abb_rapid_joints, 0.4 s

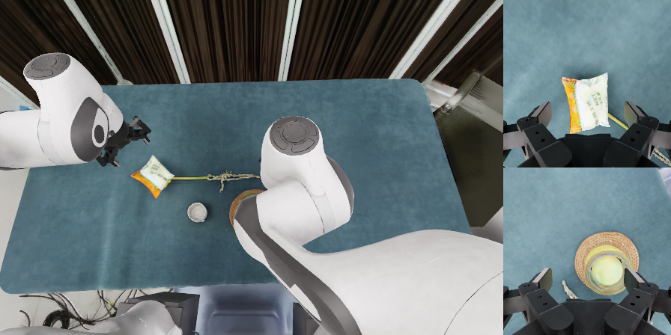R joints 26 -13 3 -156 -1 144 101, 350 -61 161, 3 -1 -100, -89 45 -3, 85. L joints -3 -4 14 -147 2 143 -83, 439 336 156, 0 1 -100, 74 -67 0, 85. Camera 157 -11 818, 37 3 -93, 8 -100 0
T_ROB_R: MoveAbsJ [25.8,-13.0,3.1,-155.9,-1.2,143.9,101.5], vmax, fine, tool0;
T_ROB_R: g_MoveTo 84.9;
T_ROB_L: MoveAbsJ [-2.6,-4.1,13.5,-146.6,1.8,142.8,-83.4], vmax, fine, tool0;
T_ROB_L: g_MoveTo 84.8;

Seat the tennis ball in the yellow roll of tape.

T_ROB_R: MoveAbsJ [25.2,-18.6,0.5,-157.9,0.5,139.3,96.1], vmax, fine, tool0;
T_ROB_R: g_MoveTo 85.0;
T_ROB_L: g_MoveTo 84.6;
